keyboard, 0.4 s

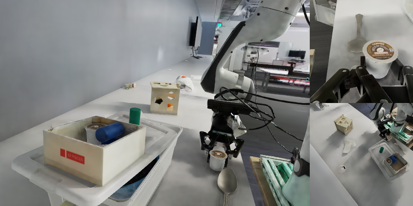R 208 313 497, -33 38 -86, -93 2 36, 45. Camera 341, 2 29 96, 100 -7 0

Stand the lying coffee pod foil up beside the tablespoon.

> x40
